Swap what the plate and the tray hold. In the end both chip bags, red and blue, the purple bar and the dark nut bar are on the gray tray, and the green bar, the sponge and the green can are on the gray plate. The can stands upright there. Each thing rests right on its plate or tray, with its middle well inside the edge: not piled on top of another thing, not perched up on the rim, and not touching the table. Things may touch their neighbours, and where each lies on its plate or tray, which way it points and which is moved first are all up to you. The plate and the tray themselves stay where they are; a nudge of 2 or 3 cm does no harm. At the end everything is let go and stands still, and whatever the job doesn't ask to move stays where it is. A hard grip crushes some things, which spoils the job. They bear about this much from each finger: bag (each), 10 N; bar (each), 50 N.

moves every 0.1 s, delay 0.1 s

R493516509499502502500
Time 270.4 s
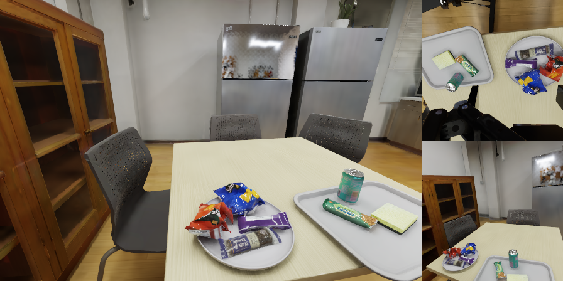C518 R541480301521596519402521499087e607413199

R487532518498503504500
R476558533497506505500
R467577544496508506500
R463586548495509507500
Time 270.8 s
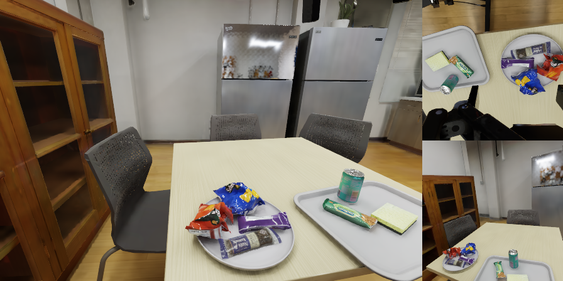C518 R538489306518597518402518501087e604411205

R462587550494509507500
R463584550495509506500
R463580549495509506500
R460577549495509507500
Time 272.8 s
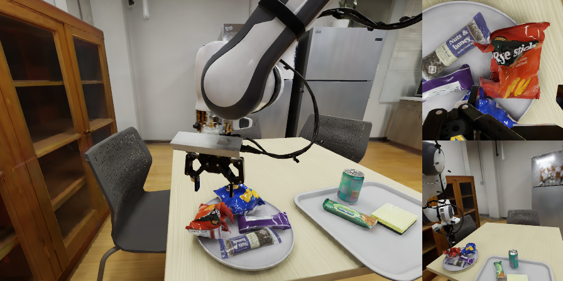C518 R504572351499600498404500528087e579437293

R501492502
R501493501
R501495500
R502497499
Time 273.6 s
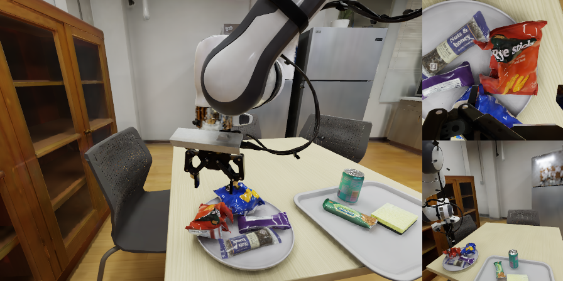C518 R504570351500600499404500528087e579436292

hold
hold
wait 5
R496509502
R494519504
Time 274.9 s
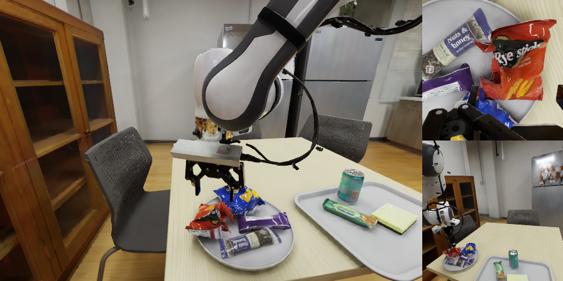C518 R504577351501600501404500528087e577439294

R495538502
R496522501
R496510503
R496504504
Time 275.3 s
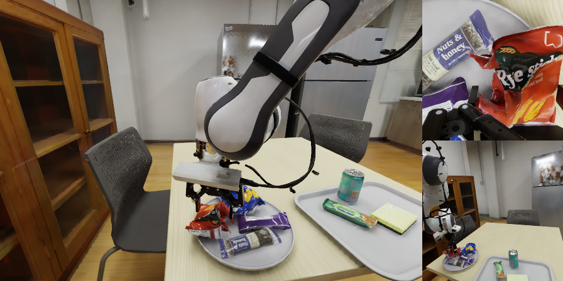C518 R504588350500600500404500528087e574445297

R496504504
R496504503
R496504503
R496504503
R496505502
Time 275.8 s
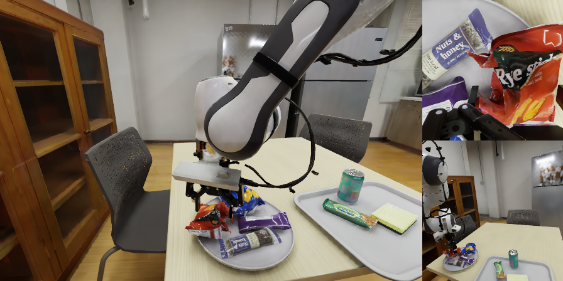C518 R504588351500600500404500528087e574446297

R497505501
R498505500
R498503500
hold
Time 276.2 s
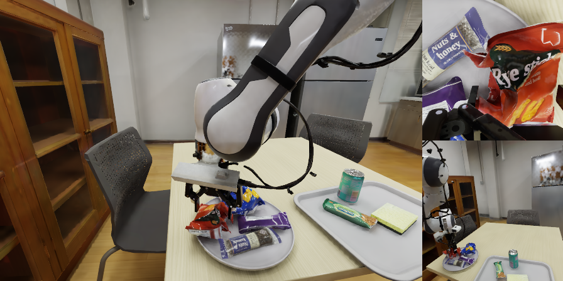C518 R503589351500600500404500528087e574447298

hold
hold
R500498499
R501499499
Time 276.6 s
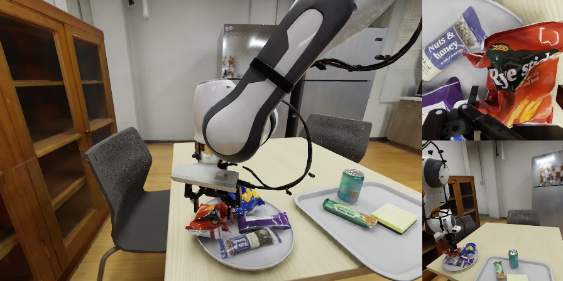C518 R503589352499600500404499529087e574447298

R502499499
R502499499
R502499499
R502499499
R502499499
R502499499
R502499499
R502499499
R502499499
R501499499
R501499499500499499460
R501498499500499499460
R501498500500500500460
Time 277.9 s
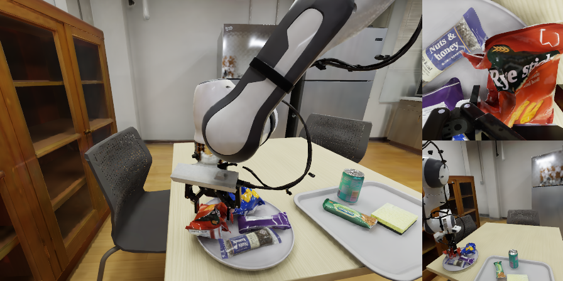C518 R503589351500600500404500528080e574447298

R501498500501500500469
R501498501501500500478
R501498500501500500488
hold
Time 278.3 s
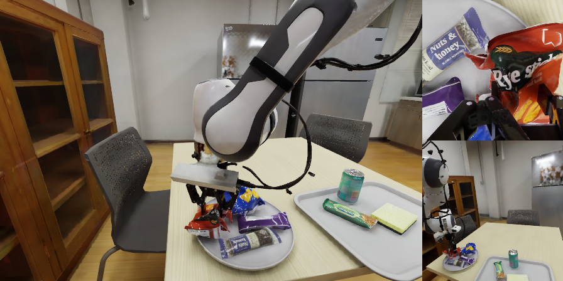C518 R503589351500600500404500528044e574447298

hold
R502489498
R502478498
R502456498
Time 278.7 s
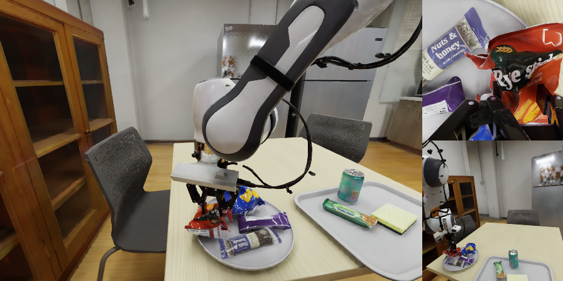C518 R503588351500600500404500528043e574446297

R502438496
R502436496
R502442496
R502463495
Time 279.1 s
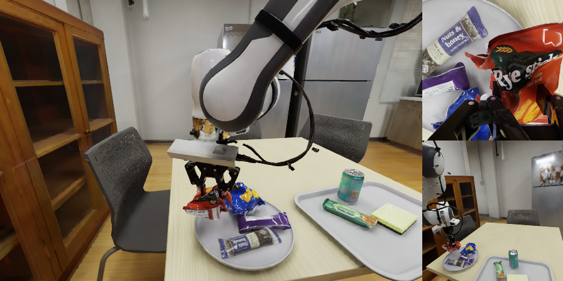C518 R502575352500600502404500529043e576439294

R502483494497498501500
R501497494497498501500
R500503495496498501500
R499503496497499501500
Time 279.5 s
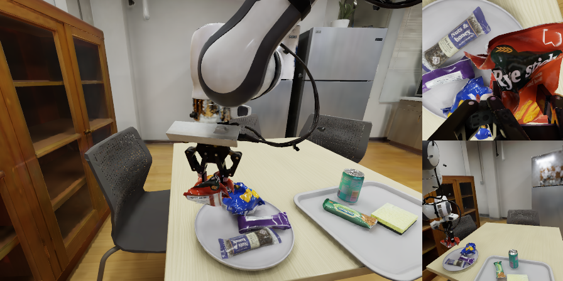C518 R503565352502600503404501529043e579433289

R497502498497499502500
R497501499498499502500
R497501499
R497501500
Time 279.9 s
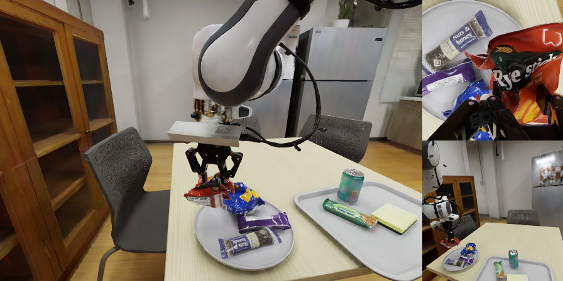C518 R503566351501600501404500528043e579433289

R497502500
R498502500
R498502501
R499501502
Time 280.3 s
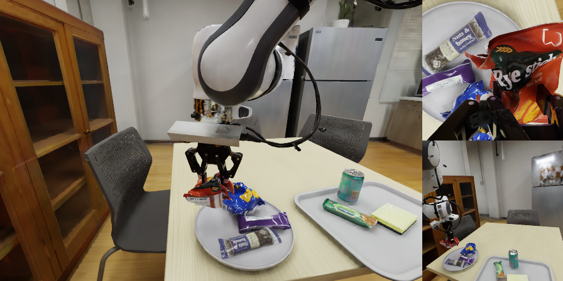C518 R503566351500600500404500528043e579433290

R499500502
R498500502
R498500502
R498500502
R498500502
R498500502
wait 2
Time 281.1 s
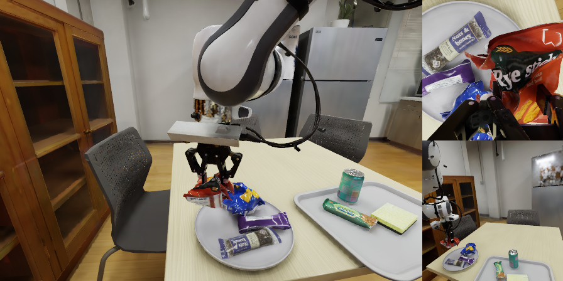C518 R503566351500600500404500528043e579433290

hold
R502487499
R504474498
R519452501500497500500
R535434504500494499500
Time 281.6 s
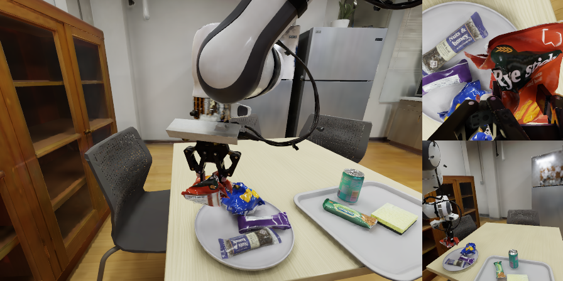C518 R502564352498600500404498528043e580432289

R561434507500491497500
R581441508500488496500
R595461506500486496500
R600477505500485496500
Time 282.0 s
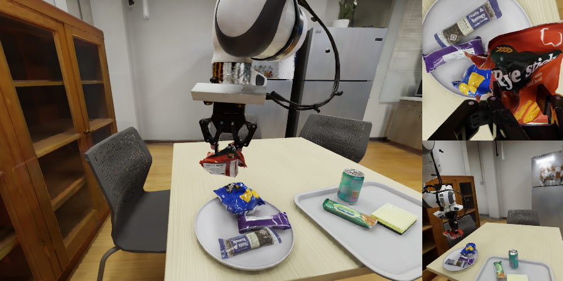C518 R514547358497600501402497519043e588424283

R601490503499484496500
R598495503500484497500
R595496504500484498500
R593496506501484498500
